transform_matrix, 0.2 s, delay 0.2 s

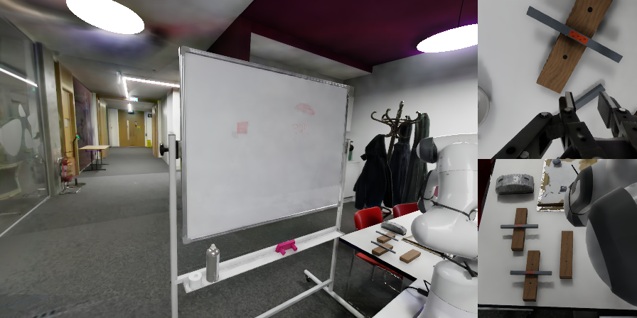R 528 120 80, 2 3 -100, -43 90 2, 32. Camera -859 -121 665, 49 86 -13, 87 -49 4
matrix: -0.903 -0.430 0.020 0.528 -0.429 0.903 0.027 0.120 -0.030 0.016 -0.999 0.080; gripper: 0.032

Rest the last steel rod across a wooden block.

matrix: -0.982 0.191 -0.002 0.565 0.191 0.982 0.000 0.133 0.002 -0.001 -1.000 0.065
